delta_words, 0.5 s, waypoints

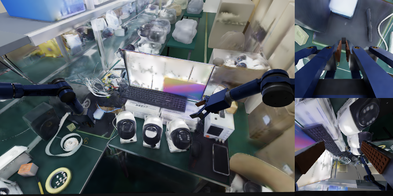R 229 526 444, -49 82 30, -51 1 -86, 75. L -346 736 502, -2 98 21, 100 1 3, 9. Base. Camera 803, 0 70 71, 100 0 0

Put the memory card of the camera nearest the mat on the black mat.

R right 0 tipaway 0 L left 6 down 42 away 4 tipaway 0 close 6 B500500500
